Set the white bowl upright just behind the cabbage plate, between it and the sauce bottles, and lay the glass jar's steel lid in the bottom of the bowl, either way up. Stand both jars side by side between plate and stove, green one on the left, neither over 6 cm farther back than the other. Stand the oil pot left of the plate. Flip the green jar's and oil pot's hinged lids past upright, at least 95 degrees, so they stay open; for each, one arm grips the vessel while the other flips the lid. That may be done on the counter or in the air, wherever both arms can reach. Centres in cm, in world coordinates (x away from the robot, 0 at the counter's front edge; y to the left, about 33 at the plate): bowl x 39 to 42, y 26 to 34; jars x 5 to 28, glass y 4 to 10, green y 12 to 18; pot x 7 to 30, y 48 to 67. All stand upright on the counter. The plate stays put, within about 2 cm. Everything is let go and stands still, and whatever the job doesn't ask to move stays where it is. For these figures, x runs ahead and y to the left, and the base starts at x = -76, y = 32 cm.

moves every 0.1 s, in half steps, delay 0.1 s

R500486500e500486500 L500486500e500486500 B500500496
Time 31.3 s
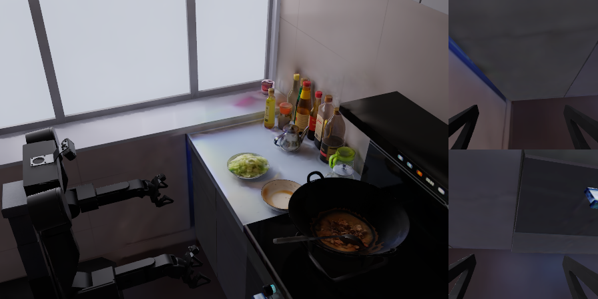C536 R491871554582552523534487407099e383850507 L443874679576552539536516408100e331850643

R497480497e498472499 L499470502e499472504
R497468497e498458499 L500458504e499458504
R498454499e498448499 L499448502e499446502
R498442499e500438500 L499438502e499438502
R498434499e500430500 L499430502e499430502
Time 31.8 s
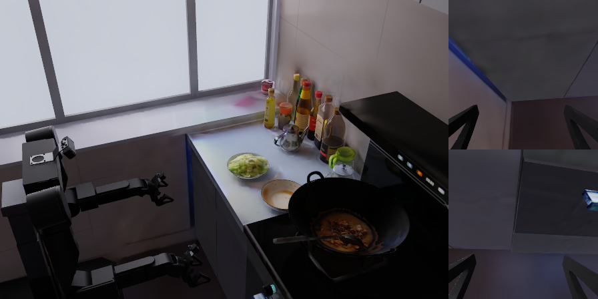C536 R491868554582553523534487407099e383847507 L443871679576553539536516408100e331847643

R500428500e500424500 L501422503e499422502
R503420499e499416502 L504416501e500416500
R501420498e497408501 L504414501e500408500
R501420498e496400500 L502414501e500400500
R501418498e496392500 L502414501e499392497
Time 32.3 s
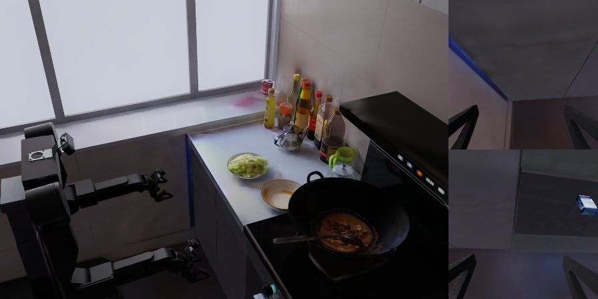C536 R491861554582553522534487407099e383843506 L443864679575554539536516408100e331843644

R502420501e494386504 L504412501e500386494
R502418501e493378506 L504414501e501378492
R504418501e493370508 L504414501e502370490
R504428500e492378510 L504426501e502376488
R506442500e491384514 L506438502e503384486
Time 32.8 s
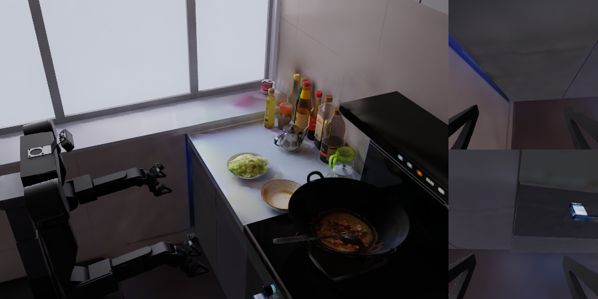C536 R491853554582553522534487407099e384839505 L442856679575553539536516408100e330839645

R504440500e489376513 L504436500e504376484
R502446501e489382513 L504442501e504382484
R504436500e489374513 L504434500e504374484
R503444499e489380513 L504442501e502380484
R504436500e489372513 L506432500e504372484
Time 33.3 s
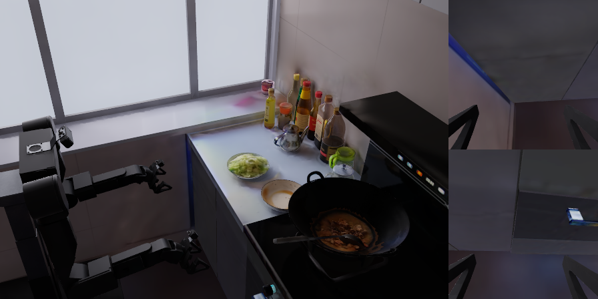C536 R490850554582553522534487407099e384836505 L442853679575553539536516408100e330836645

R504442500e489378513 L504438501e502378484
R504448500e489384513 L506444502e502384484
R504440500e489376513 L504436501e502376484
R503446499e489382513 L504442501e502382484
R504436500e489374513 L504434501e502374484
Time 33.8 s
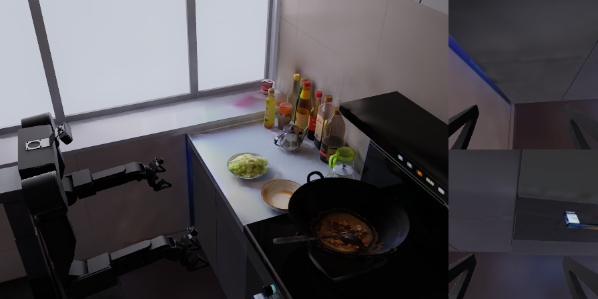C536 R491846554582553522534487407099e384832505 L442849679575553539536516408100e330832645

R503444499e489380513 L504442501e502380484
R504436500e489372513 L504432501e502372484
R504442500e489378513 L504438501e504378484
R504448500e489384513 L506444502e502384484
R504440500e489376513 L504436501e502376484
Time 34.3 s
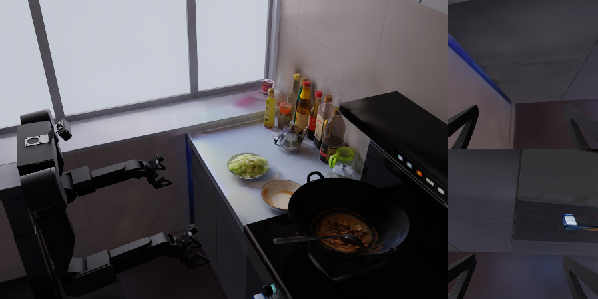C536 R491842554582552523534487407099e384828505 L442845679575553539536516408100e330828645

R503446499e489382513 L504442501e502382484
R503436499e489374513 L504434501e504374484
R503444499e489380513 L504442501e504380484
R504436500e489372513 L504432501e502372484
R504442500e489378513 L504440501e502378484
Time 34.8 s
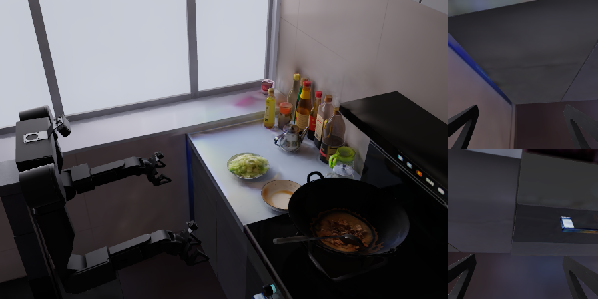C536 R490838554582553522534487407099e384824505 L442841679575554539536516408100e330824645

R504448500e489384513 L506444502e502384484
R504440500e489376513 L504438501e502376484
R503446499e489382513 L504442501e502382484
R504436500e489374513 L504434501e502374484
R503444499e489380513 L504442501e502380484
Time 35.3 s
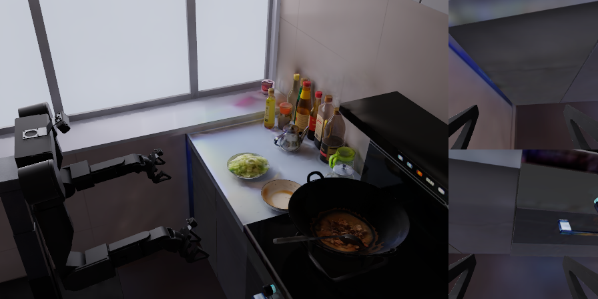C536 R491835554582553522534487407099e384821505 L442838679575553539536516408100e330821645

R504436500e489372513 L504434501e504372484
R504442500e489378513 L504440501e502378484
R504448500e489384513 L506444502e504384484
R504440500e489376513 L504438501e502376484
R503446499e489382513 L504442501e504382484
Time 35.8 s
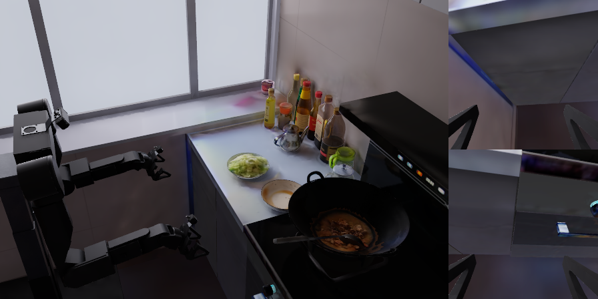C536 R491831554582553522534487407099e384817505 L442833679575553539536516408100e330817645

R504436500e489374513 L504434501e504374484
R503444499e489380513 L504442501e502380484
R504436500e489372513 L504434501e502372484
R504444500e489378513 L504440501e502378484
R504448500e489384513 L506444502e504384484
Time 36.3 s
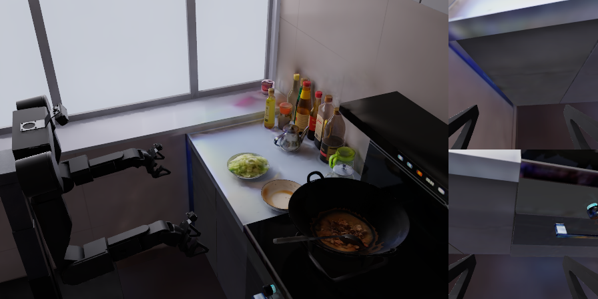C536 R491827554582553522534487407099e384813505 L442830679575553539536516408100e330813645

R504440500e489376513 L504438501e502376484
R503444499e489382513 L504442501e502382484
R504436500e489374513 L504434501e502374484
R503444499e489380513 L504442501e502380484
R504436500e489372513 L504434501e502372484
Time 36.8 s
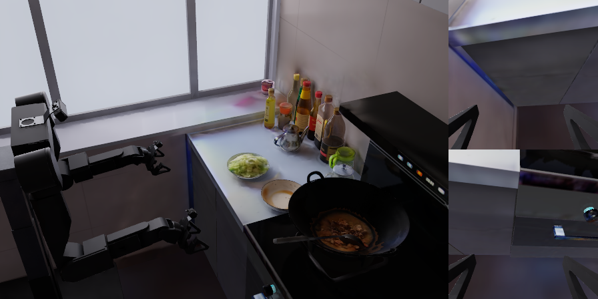C536 R490823554582553522534487407099e384809505 L442826679575553539536516408100e330809645

R504444500e489378513 L504440501e502378484
R504448500e489384513 L506444502e504384484
R504440500e489376513 L504438501e502376484
R503444499e489382513 L504442501e504382484
R504436500e489374513 L504434501e502374484
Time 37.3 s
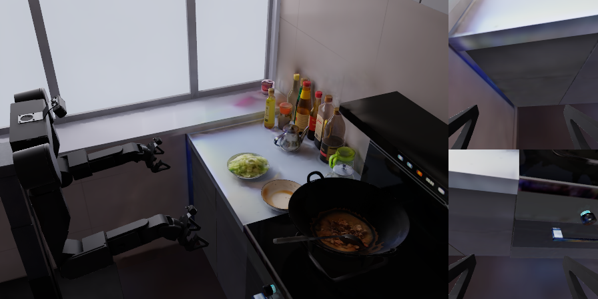C536 R491819554582553522534487407099e384806505 L442822679575553539536516408100e330806645

R503444499e489380513 L504442501e504380484
R504436500e489372513 L506434502e504372484
R504444500e489378513 L504440501e504378484
R504448500e489384513 L504446501e502384484
R504442500e489376513 L504438501e504376484
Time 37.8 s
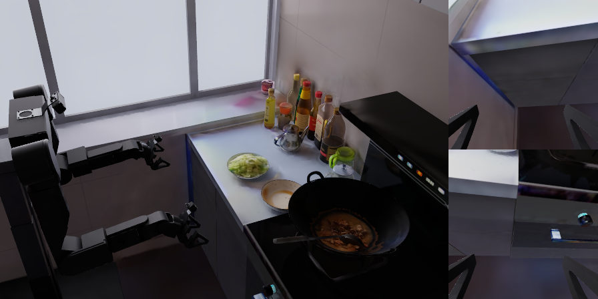C536 R491816554582552523534487407099e384802505 L442819679575553539536516408100e330802645

R503446499e489382513 L504444501e502382484
R503436499e489374513 L504434501e504374484
R503444499e489380513 L504442501e502380484
R504436500e489372513 L504434501e502372484
R503444499e489378513 L504440501e502378484
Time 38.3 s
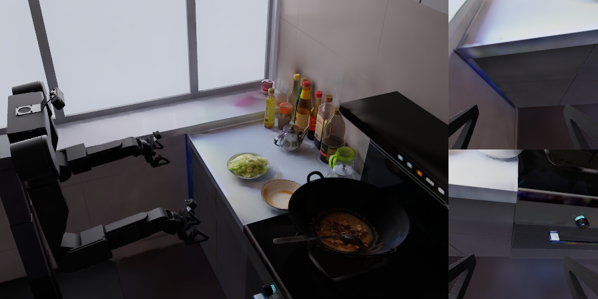C536 R490812554582553522534487407099e384798505 L442815679575553539536516408100e330798645

R504448500e489384513 L506444502e504384484
R504442500e489376513 L504438501e502376484
R503446499e489382513 L504442501e502382484
R503436499e489374513 L504434501e504374484
R503444499e489380513 L504442501e502380484
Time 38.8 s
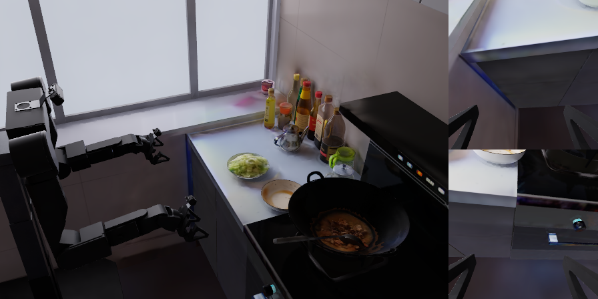C536 R491808554582553522534487407099e384795505 L442811679575553539536516408100e330795645

R504438500e489372513 L504434501e502372484
R503444499e489378513 L504440501e502378484
R504450500e489384513 L506446502e502384484
R504442500e489376513 L504438501e502376484
R503446499e489382513 L504442501e502382484
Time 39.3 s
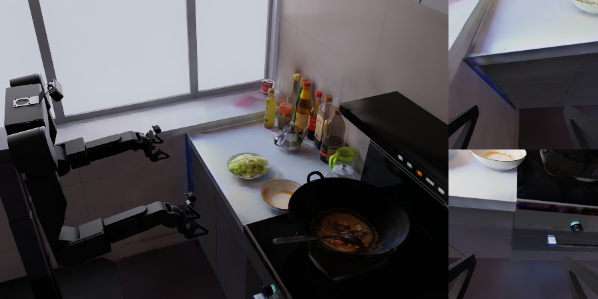C536 R491804554582552523534487407099e384791505 L442807679575553539536516408100e330791645

R503440499e489378513 L504438501e502378484
R503448499e489384513 L504446501e502384484
R503454499e489392513 L504450501e504390484
R503460499e489396513 L504458501e502396484
R501466498e489402513 L501464503e503402486
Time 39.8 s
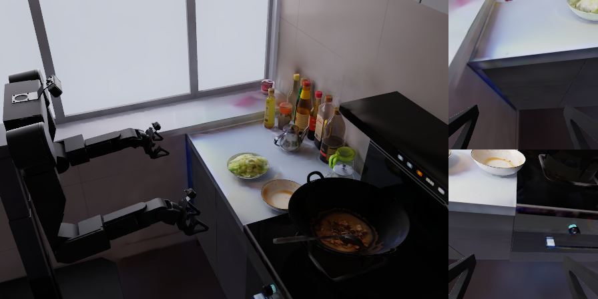C536 R491801554583551523534487407099e384787505 L443804679576552539536516408100e330787645

R501470498e489408513 L499468504e502408488
R498470499e489414513 L499468504e500414487
R497470501e490420511 L499468502e502420488
R499468502e491426512 L499468502e502426488
R500468500e492432510 L500466500e502432488
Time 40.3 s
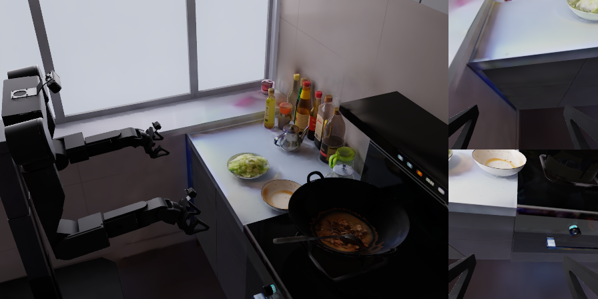C536 R491801554582552523534487407099e383783506 L443804680576553538536516408100e330783645

R500468500e493436508 L500466500e502438490
R501466498e496442505 L500466500e501442492
R500466500e497448503 L500466500e500448494
R500466500e497452503 L501468498e501454496
R498468499e497458501 L501466498e501458498
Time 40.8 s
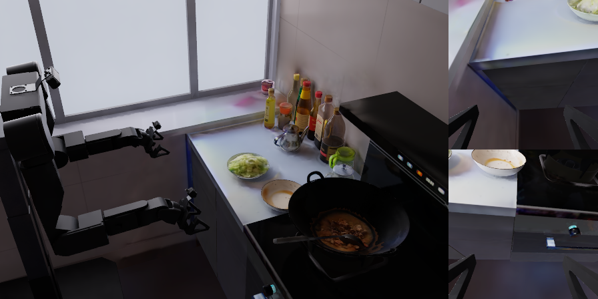C536 R491800554582552523534487407099e383780507 L443804680576553539536516408100e331780644

R500470500e497464501 L500468500e501464498
R500476500e497470501 L500472500e501470498
R498482499e497476501 L500478500e501476498
R500486500 L502484501
R500492500 L503490499
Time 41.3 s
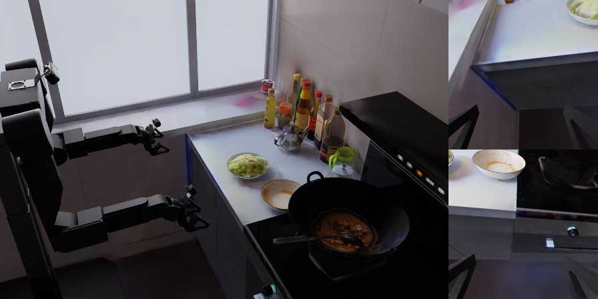C536 R491797554582552523534487407099e383777507 L443800680576553538536516408100e331777644

L503496499
hold
hold
R482486502502498501460 L490484488499504497460
R463474503502496501460 L480468480497506497460
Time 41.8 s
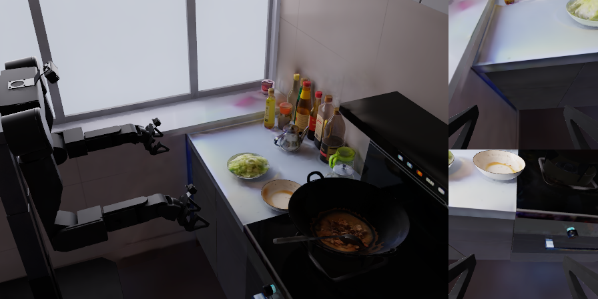C536 R490796554581553523535487407075e380776506 L442799678576554537534515407075e328776643

R436452506504494500460 L461438468495510496460
R420438509506494500461 L453420459494514493476
R410420513511492500477 L446400456495514490492
R403414515511490500493 L441394457493514489500
R404410511509490499500 L445396458495516490500
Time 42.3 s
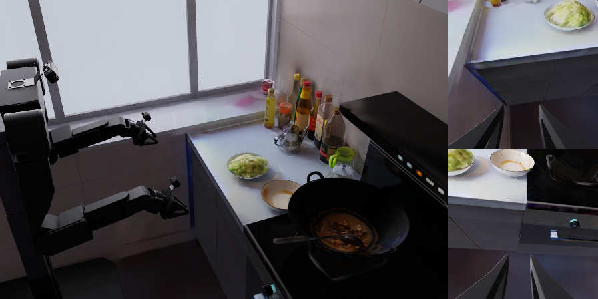C536 R469784555577556529540492409025e367777502 L430783666580555522524504403041e318776642

R402410513511490500500 L450406462497514490500
R410416513511492500500 L460420470499510491500
R416424514509492499500 L464434472498510493500
R431436513509492499500 L473452480498508495500
R440446512507492498500 L478462490501504496500
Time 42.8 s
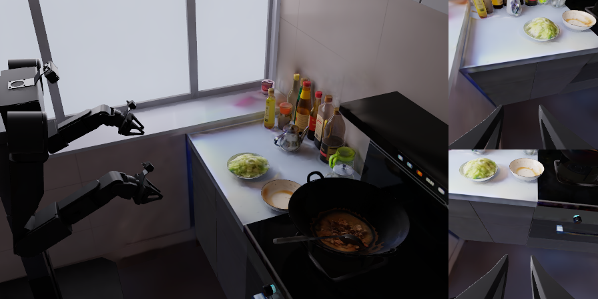C536 R451769555575556535544497410025e356776500 L422770659583553514516500401041e311774642

R455462511505494498500 L488478493
R466472511504496500500 L493486495
R480486508 L496492500
R491490507 L496492500
R493496506 L496492500
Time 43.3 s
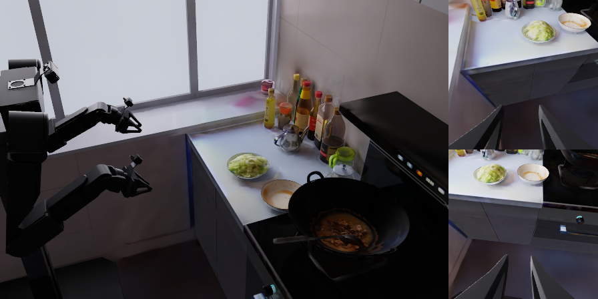C536 R445764556574555537546498411025e352775499 L421767658584553513516500401041e310774643

R494496504 L496492500
R493496506 L497494501
R496498505
R497498503
hold
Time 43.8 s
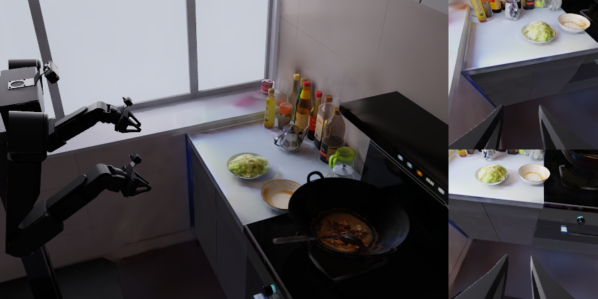C536 R444764557574555538547498412025e352775499 L421767658584553513515500401041e310774643

hold
B505500500
B510500501
B515500501
B518500501
B519500501
B520500500
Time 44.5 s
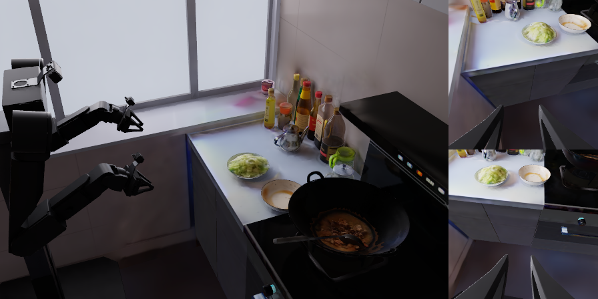C536 R447764558574555538547499412025e355775500 L424767660584553513515500401041e313773644

B520500500
B520500501
B520500501
B520500501
B520500501
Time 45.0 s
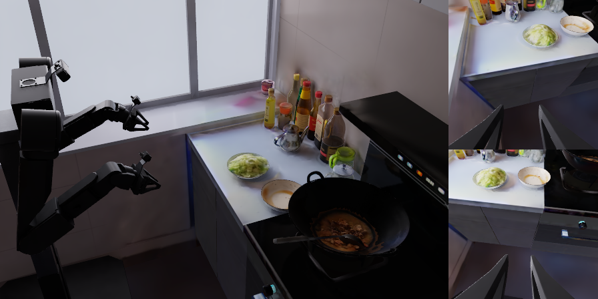C536 R453764560574555538547499412025e361775503 L430767662584553513515500401041e318773646

B520500500
B520501500
B520501501
B520501501
B520501501
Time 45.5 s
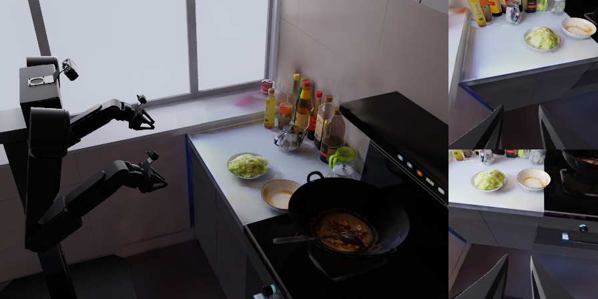C536 R459764563574555538547499412025e367775505 L436767664584553513515500401041e325773649

B519500501
B519500501
B519500501
B520500501
B520501501
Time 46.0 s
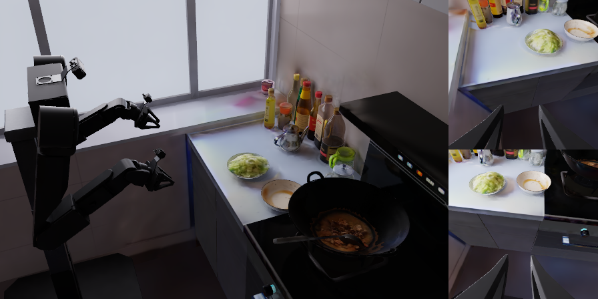C536 R465764565574555539547499412025e373775507 L442767667584553513515500401041e330773651

B520501501
B520501501
B520501501
B520501501
B520500501
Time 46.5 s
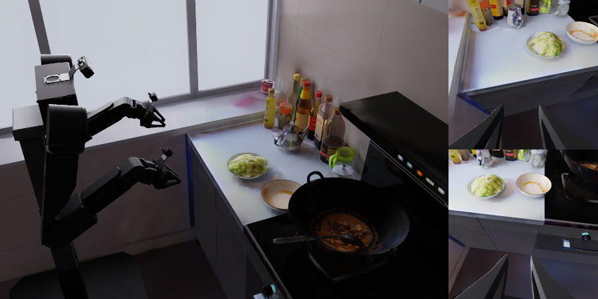C536 R471764568574555539547499412025e378775509 L447767669584553513516500401041e336773653

B520500501
B520501501
B520501501
B520501501
B520501501
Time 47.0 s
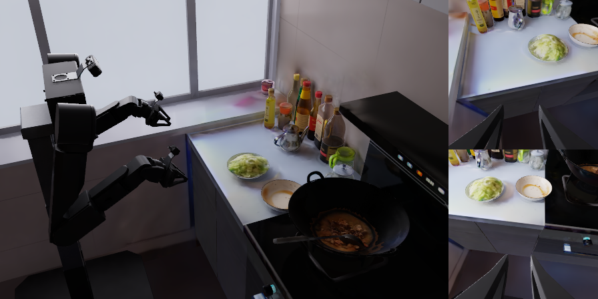C536 R476764570574555539547499412025e384775511 L452767671584553514516500401041e341773655

B520501501
B520500501
B520500501
B520500501
B519501501
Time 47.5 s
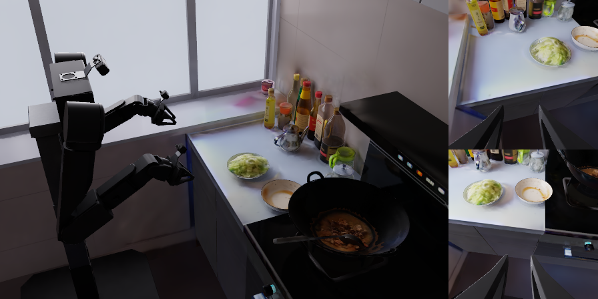C536 R482764572574555539548499412025e389775514 L457767674584553514516500401041e346773657

B519501501
B519501501
B520501501
B520501501
B520501501
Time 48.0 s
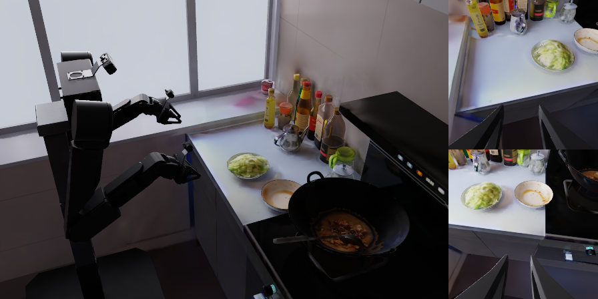C536 R487764575573555539548499412025e395775516 L463767676584553514516500401041e351773659

B520501501
B520500501
B520500501
B520500501
B520501501
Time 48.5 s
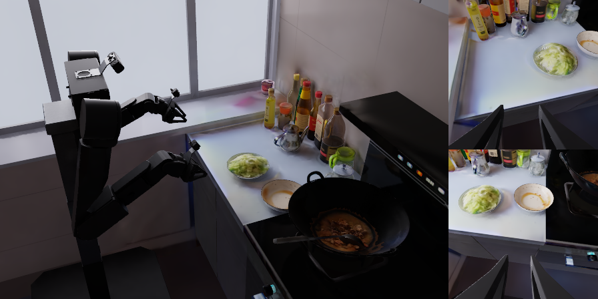C536 R493764577573555539548499412025e401775518 L468767678584553514516500401041e357773662

B520501501
B520501501
B520501501
B520501501
B520501501
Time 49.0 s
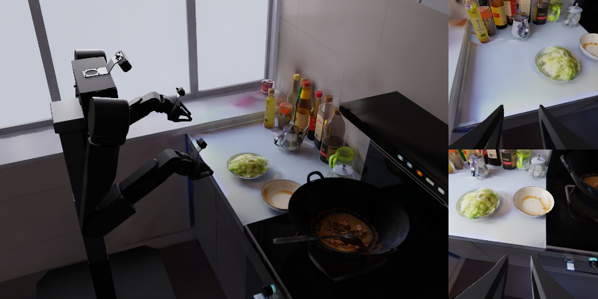C536 R498764580573555540548499412025e407775521 L474767681584553514517500401041e362773664

B520501501
B520501501
B520500501
B519500501
B519500501
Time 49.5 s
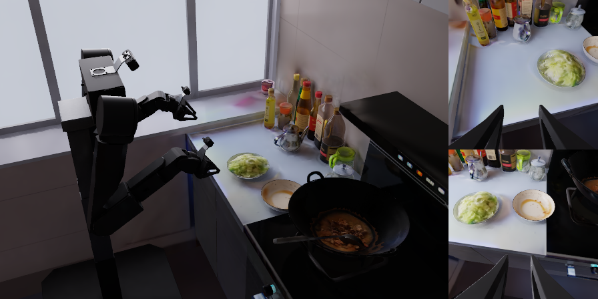C536 R504764582573555540548499413025e413775523 L479767683584553514517500401041e368773666

B519501501
B520501501
B520501501
B520501501
B520501501
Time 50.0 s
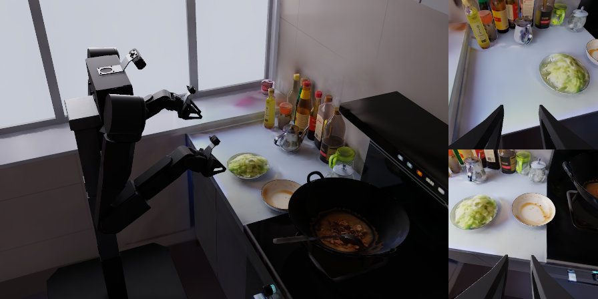C536 R510764585573555540549499413025e419775526 L485767686584553515517500401041e374773668

B520501501
B520501501
B520501501
B520500501
B520500501
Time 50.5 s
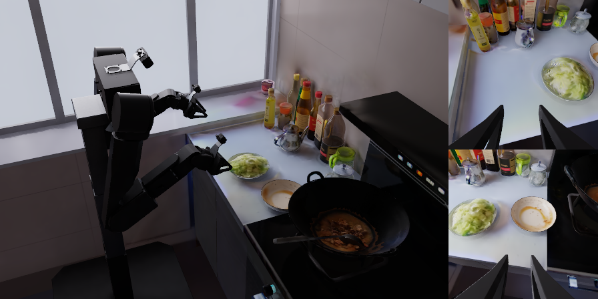C536 R516764588573555540549499413025e425775528 L490767689584553515517500402041e379773671

B520500501
B520501501
B520501501
B520501501
B520501501
